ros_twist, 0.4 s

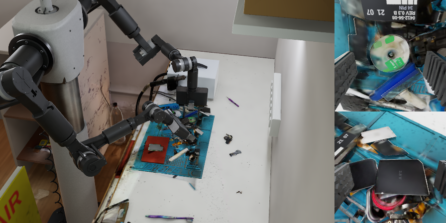R 557 77 34, 54 42 -73, 60 -80 -1, 73. L 549 212 45, 0 -1 -100, -100 -9 0, 63. Camera 785 -1495 1327, -16 79 -59, 98 20 0

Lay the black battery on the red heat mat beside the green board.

right_twist: {linear: {x: -0.004, y: 0.000, z: -0.014}, angular: {x: 0.00, y: 0.01, z: -0.01}}
right_gripper: {position: 0.072}
left_twist: {linear: {x: 0.000, y: 0.000, z: 0.000}, angular: {x: 0.00, y: 0.00, z: 0.00}}
left_gripper: {position: 0.062}
